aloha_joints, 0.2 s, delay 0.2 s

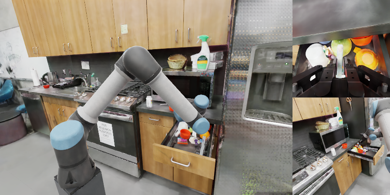R joints -223 -44 94 -158 -54 -40, 714 -289 -8, 58 25 -77, 12 -97 -22, 12. Camera -204 -552 483, 76 57 -31, 59 -81 -6
[-3.895, -0.770, 1.633, -2.754, -0.947, -0.700, 0.14]

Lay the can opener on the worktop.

[-3.955, -0.731, 1.705, -3.043, -0.718, -0.650, 0.00]
